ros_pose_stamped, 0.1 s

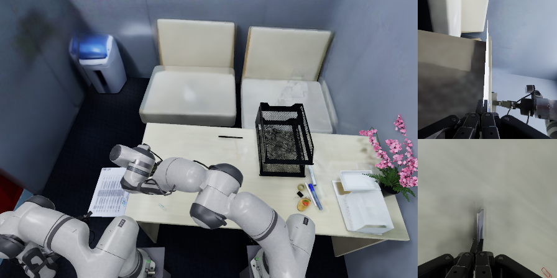R 436 222 59, 19 -38 -91, 39 -82 42, 3. L 258 586 -52, 76 -64 12, 2 21 98, 2. Camera -143 -1 1271, 54 -3 -84, -2 -100 2
right_pose: {position: {x: 0.4359, y: 0.2222, z: 0.0588}, orientation: {x: 0.953, y: 0.214, z: 0.050, w: 0.210}}
right_gripper: {position: 0.0026}
left_pose: {position: {x: 0.2584, y: 0.5855, z: -0.0524}, orientation: {x: 0.574, y: 0.332, z: 0.258, w: 0.702}}
left_gripper: {position: 0.0019}

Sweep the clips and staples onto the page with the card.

right_pose: {position: {x: 0.4249, y: 0.2449, z: 0.0588}, orientation: {x: 0.953, y: 0.214, z: 0.047, w: 0.209}}
right_gripper: {position: 0.0000}
left_pose: {position: {x: 0.2580, y: 0.5828, z: -0.0514}, orientation: {x: 0.574, y: 0.330, z: 0.256, w: 0.704}}
left_gripper: {position: 0.0001}
